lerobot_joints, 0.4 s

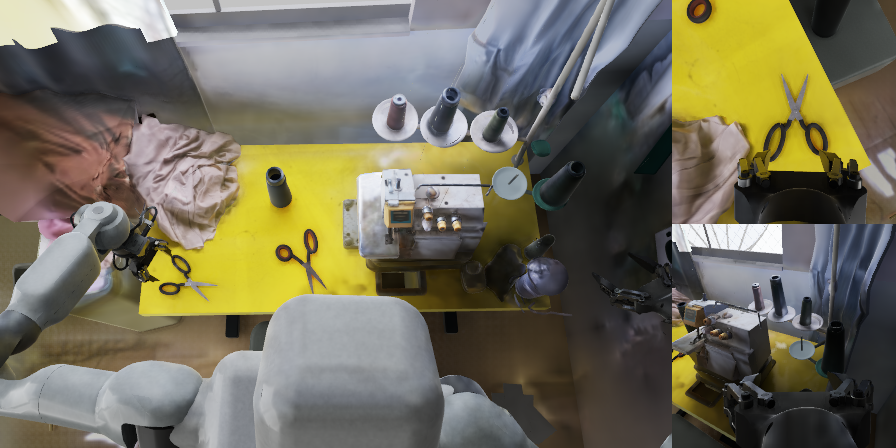R joints 55 -42 -65 94 37 -26 -80, 290 -575 370, 71 39 -58, 48 -88 -1, 89. L joints 21 -11 36 -94 8 -11 65, 338 427 72, -6 -16 -99, -92 39 0, 68. Camera 25 -30 1363, 32 1 -95, 2 -100 0
{"right_j1.pos": 54.8, "right_j2.pos": -42.3, "right_j3.pos": -65.3, "right_j4.pos": 94.3, "right_j5.pos": 37.2, "right_j6.pos": -26.5, "right_j7.pos": -79.8, "right_grip.pos": 100, "left_j1.pos": 20.8, "left_j2.pos": -11.0, "left_j3.pos": 35.9, "left_j4.pos": -94.1, "left_j5.pos": 8.3, "left_j6.pos": -10.7, "left_j7.pos": 65.0, "left_grip.pos": 76}

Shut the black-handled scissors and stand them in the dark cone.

{"right_j1.pos": 54.8, "right_j2.pos": -42.3, "right_j3.pos": -65.3, "right_j4.pos": 94.3, "right_j5.pos": 37.2, "right_j6.pos": -26.5, "right_j7.pos": -79.8, "right_grip.pos": 100, "left_j1.pos": 23.6, "left_j2.pos": -13.4, "left_j3.pos": 36.9, "left_j4.pos": -92.2, "left_j5.pos": 10.4, "left_j6.pos": -9.5, "left_j7.pos": 61.7, "left_grip.pos": 74}
